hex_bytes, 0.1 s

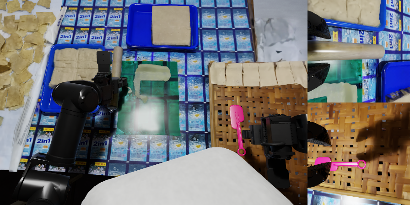R 347 717 126, 24 95 18, -97 24 2, 36. L -168 851 395, 2 82 57, 100 0 -4, 55. Camera 871, 0 95 32, 100 0 0

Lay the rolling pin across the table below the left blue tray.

8008008008008008009B48017FB7FD800800800684
